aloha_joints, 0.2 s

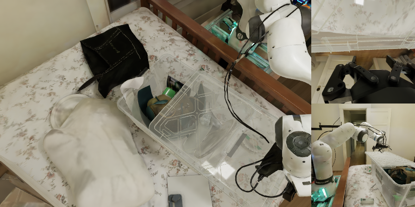R joints 31 58 22 -55 8 124 -58, 555 634 247, -13 46 -88, -99 -13 8, 88. Camera 1008 339 1123, -30 -33 -89, -74 67 0
[0.536, 1.020, 0.390, -0.964, 0.137, 2.156, -1.016, 1.00]

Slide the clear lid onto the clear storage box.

[0.544, 1.007, 0.380, -0.991, 0.109, 2.167, -1.008, 1.00]
